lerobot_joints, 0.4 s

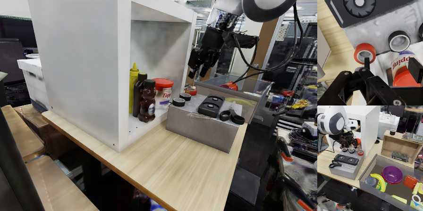R joints -21 -15 25 -148 0 149 23, 493 13 196, 26 -10 -96, 32 95 -1, 62. Camera 310 588 313, 46 -79 -40, -84 -54 10
{"j1.pos": -21.3, "j2.pos": -15.3, "j3.pos": 25.1, "j4.pos": -148.5, "j5.pos": 0.4, "j6.pos": 149.2, "j7.pos": 23.3, "grip.pos": 71}

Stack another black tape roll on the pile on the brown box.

{"j1.pos": -23.5, "j2.pos": -10.4, "j3.pos": 40.1, "j4.pos": -144.2, "j5.pos": -9.4, "j6.pos": 147.3, "j7.pos": 55.5, "grip.pos": 71}
